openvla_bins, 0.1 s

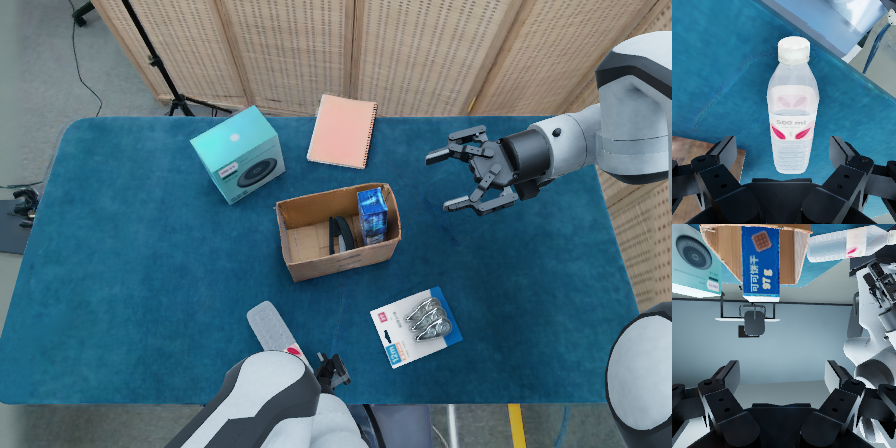R 165 -67 605, -95 29 9, 23 90 -37, 77. L -64 263 670, -26 -7 96, -84 51 -19, 83. Camera 830, 0 -38 -92

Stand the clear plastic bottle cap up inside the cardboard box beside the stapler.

128 128 128 128 128 128 229 128 130 130 128 128 128 247
